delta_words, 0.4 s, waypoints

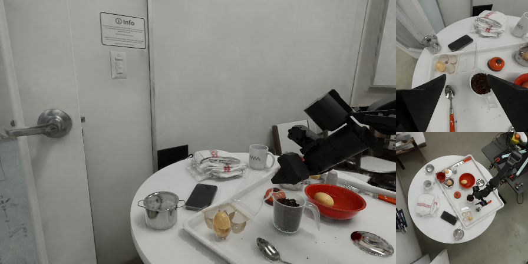R 219 246 525, -50 71 50, 77 10 63, 80. Camera 419, 0 25 97, 100 -2 0

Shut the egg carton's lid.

R left 12 down 22 away 9 tipaway 0 close 1
